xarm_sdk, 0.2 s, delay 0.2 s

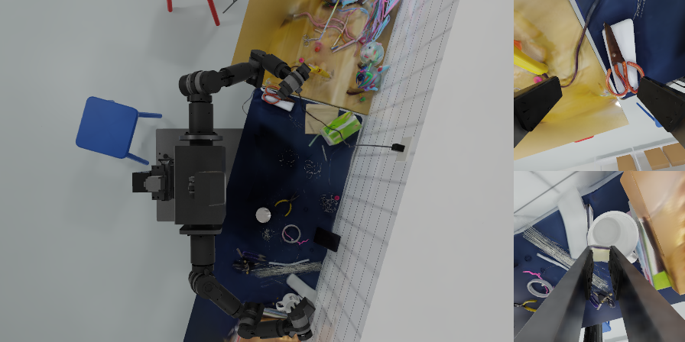R 382 -575 157, -1 -2 -100, -65 -76 2, 15. L 361 419 128, -8 2 -100, -68 -73 4, 86. Camera 176 91 1990, 2 -3 -100, 100 -1 2
right.set_servo_cartesian([382.3, -575.0, 157.1, 178.9, -0.1, -40.6])
right.set_gripper_position(147)
left.set_servo_cartesian([360.6, 419.4, 127.9, 177.6, 4.3, -42.9])
left.set_gripper_position(850)

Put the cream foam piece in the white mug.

right.set_servo_cartesian([379.6, -596.3, 162.6, 179.8, -0.4, -40.3])
right.set_gripper_position(0)
